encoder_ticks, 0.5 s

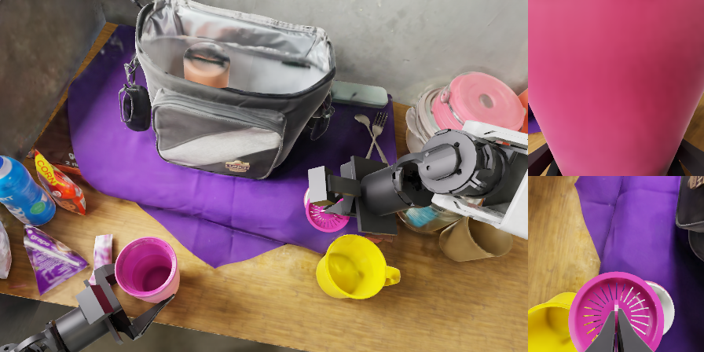R joints -48 -63 76 118 -20 -48 37, 448 -163 183, 16 32 -94, 98 -15 11, 2. L joints -15 36 -23 -93 22 -20 39, 405 117 53, 44 -89 -12, -90 -44 -1, 71. Camera 302 52 643, 41 -23 -88, -18 -97 16
1502,1326,2912,3396,1818,1501,2465,2,1879,2458,1788,995,2300,1820,2493,71

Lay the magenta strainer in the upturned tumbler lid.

1512,1319,2929,3389,1776,1487,2388,0,1879,2458,1788,995,2300,1821,2493,31
